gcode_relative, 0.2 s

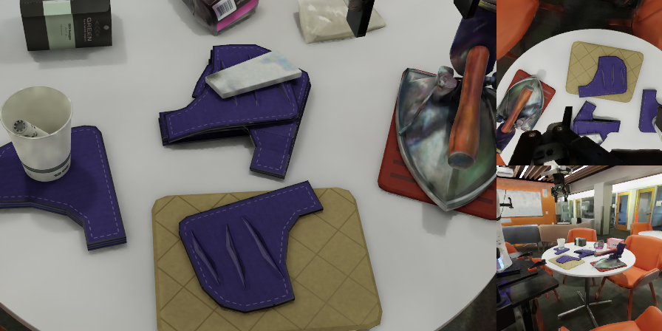R 430 14 474, 2 -1 -100, -24 97 -2, 86. Camera -14 191 871, 60 -9 -79, -5 -100 8

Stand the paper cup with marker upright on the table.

G91 G1 X12.5 Y17.8 Z-15.5 A0.3 B0.2 C-1.1 S79.9
